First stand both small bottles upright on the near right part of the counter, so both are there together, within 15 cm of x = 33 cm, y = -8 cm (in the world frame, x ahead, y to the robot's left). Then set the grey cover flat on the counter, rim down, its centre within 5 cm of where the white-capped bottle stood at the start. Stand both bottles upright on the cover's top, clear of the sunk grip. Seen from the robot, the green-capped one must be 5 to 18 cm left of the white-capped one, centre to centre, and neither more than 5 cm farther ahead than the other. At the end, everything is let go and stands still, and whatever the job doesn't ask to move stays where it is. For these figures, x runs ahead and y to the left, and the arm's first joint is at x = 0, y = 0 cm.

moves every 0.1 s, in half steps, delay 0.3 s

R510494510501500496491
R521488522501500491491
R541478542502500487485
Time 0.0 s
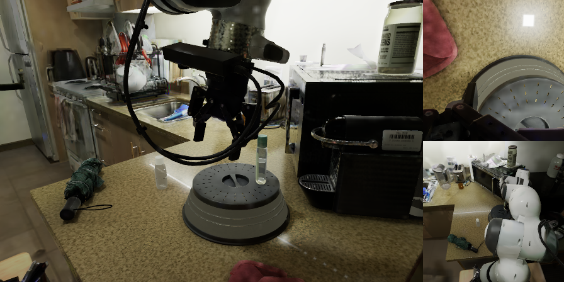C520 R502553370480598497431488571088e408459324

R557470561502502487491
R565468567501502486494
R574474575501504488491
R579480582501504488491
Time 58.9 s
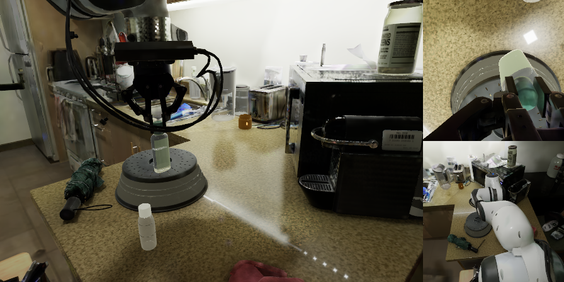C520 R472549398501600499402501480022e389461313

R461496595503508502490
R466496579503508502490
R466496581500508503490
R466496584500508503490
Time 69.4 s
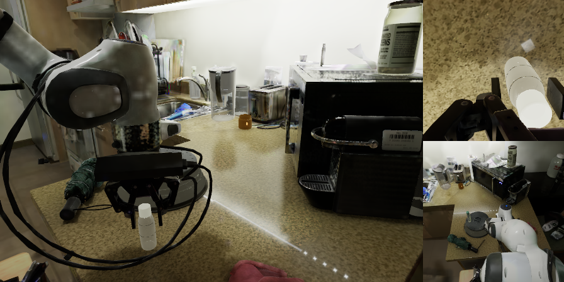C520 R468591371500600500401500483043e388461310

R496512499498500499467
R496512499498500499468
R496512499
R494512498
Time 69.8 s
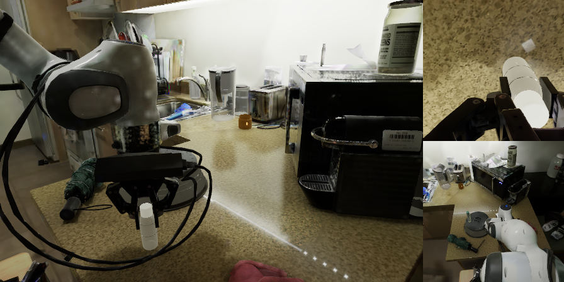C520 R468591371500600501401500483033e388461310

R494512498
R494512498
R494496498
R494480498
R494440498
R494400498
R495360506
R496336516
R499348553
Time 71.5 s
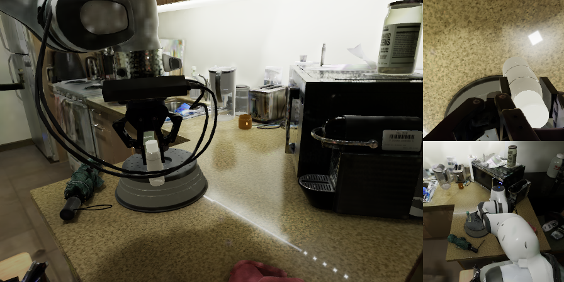C520 R471563389503600501402503481032e386462308

R503488588499504504490
R505492592499504504490
R506496598500506503490
R507496606500506503490
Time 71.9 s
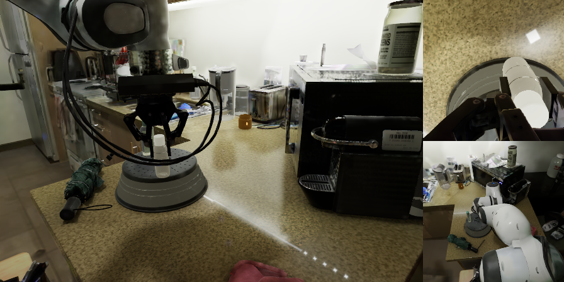C520 R473563399502600500402502481032e393460316

R505496590500506503490
R502506580502506504490
R501514570502506504490
R499518563502506504490
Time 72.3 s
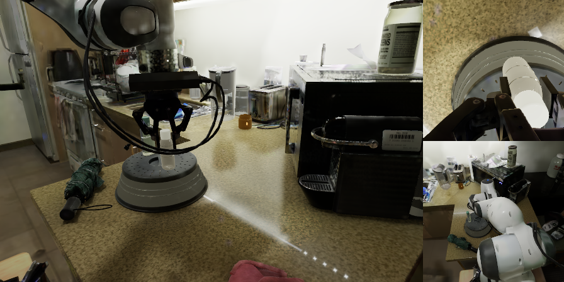C520 R474563409502600500402502481032e398459323

R498516558502506504490
R495510551502506504490
R494508540502506504490
R492506531502504504490
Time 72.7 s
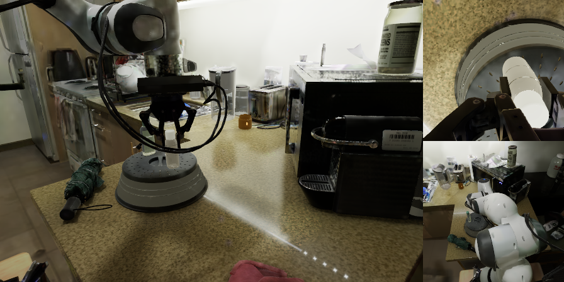C520 R476567416502600499402501481032e403459329

R490506525
R488504523
R486506522
R488510521
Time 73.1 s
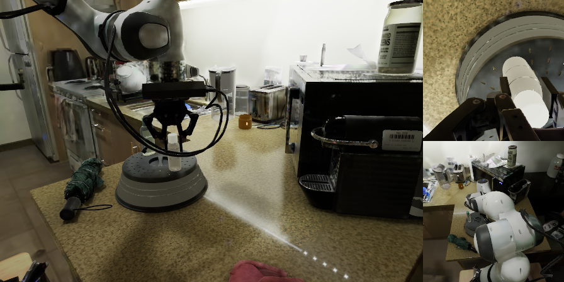C520 R477570419501600499402501481032e406459332

R488514521
R486514519
R486514519
R487514518
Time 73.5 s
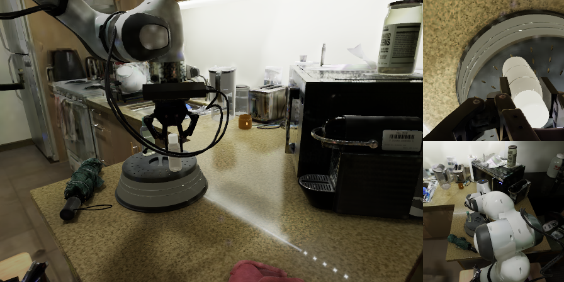C520 R477570419501600499402501481032e406459333

R486514517
R486514517
R486514517
R486514517
R486514517
R494504508500504503534
R501494498500504503534
R501494498500504503533
R501490498500504503524
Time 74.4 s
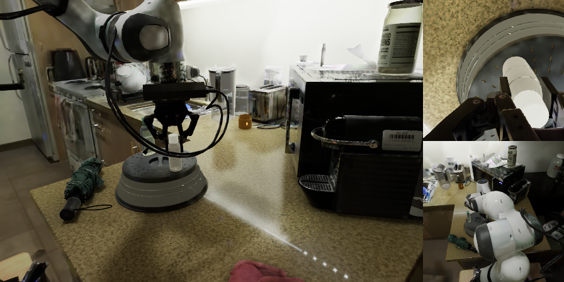C520 R477570419501600500402501481032e407459333

R499478502502504501515
R495468504502504501505
R494438505
R493410503
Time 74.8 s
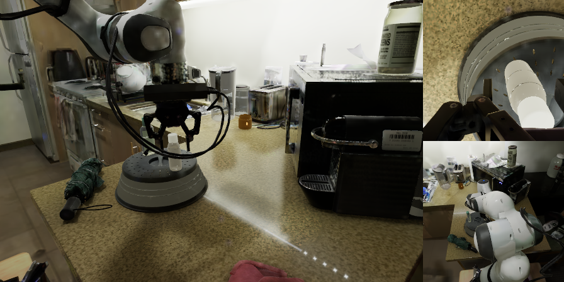C520 R478570418501600499402501482066e407459333

R490382500
R488364496
R486380495
R485402494
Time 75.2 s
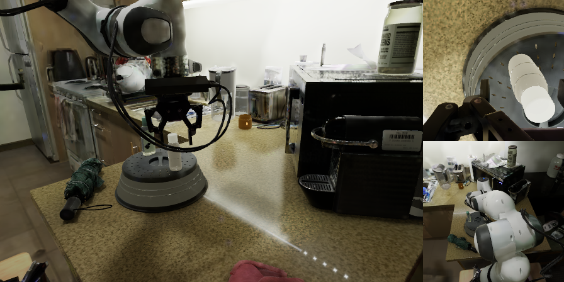C520 R479565420502600500402502482066e406459332

R483438493498502506500
R483464493498502506500
R484478496498502506500
R484482496498502506500
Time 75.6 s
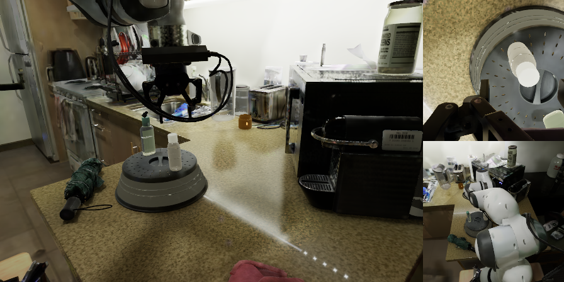C520 R479549420503600501402503482066e403459328

R484482496498502506500
R484482496498502506500
R486484499
R487486501
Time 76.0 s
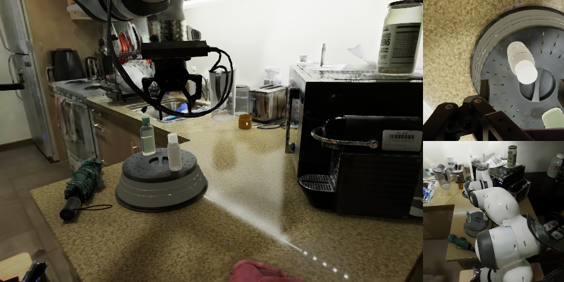C520 R479549419503600501402503482066e402459328

R492492501
R494496501
R497500500
hold
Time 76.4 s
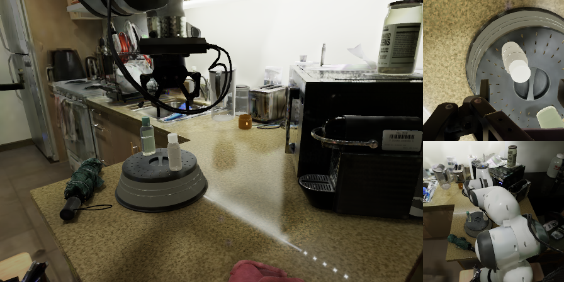C520 R478547419500600500401500483066e402459328

hold
hold
hold
hold
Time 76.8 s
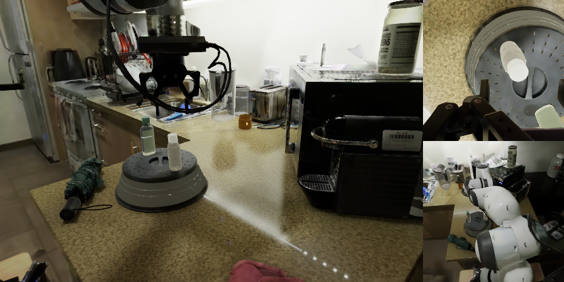C520 R478546419500600500401500483066e402459327

hold
hold
hold
hold
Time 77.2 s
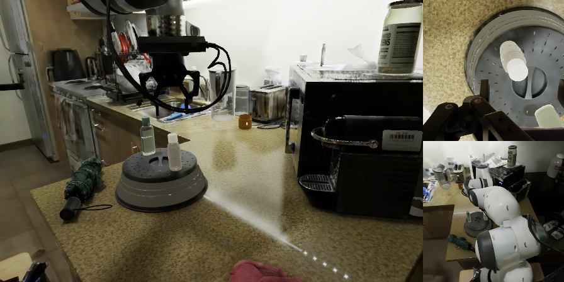C520 R477546419500600500401500483066e402459327

hold
hold
hold
hold
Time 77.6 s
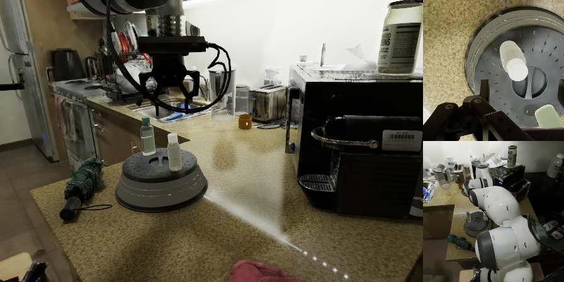C520 R477546419500600500401500483066e402459327

hold
hold
hold
hold
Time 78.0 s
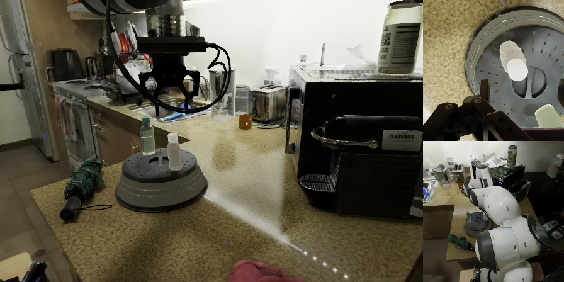C520 R477546419500600500401500483066e402459327

done
